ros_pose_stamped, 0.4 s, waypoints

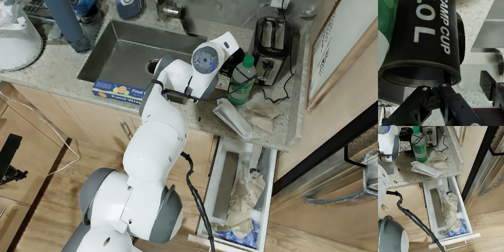R 935 98 184, 71 16 -69, -22 97 -1, 44. Camera 274 -125 942, 39 20 -90, 46 -89 0
pose: {position: {x: 0.9348, y: 0.0981, z: 0.1840}, orientation: {x: -0.105, y: 0.913, z: 0.041, w: 0.392}}
gripper: {position: 0.0443}

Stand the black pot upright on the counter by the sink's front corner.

pose: {position: {x: 0.9534, y: 0.1005, z: 0.1663}, orientation: {x: -0.104, y: 0.912, z: 0.042, w: 0.395}}
gripper: {position: 0.0445}
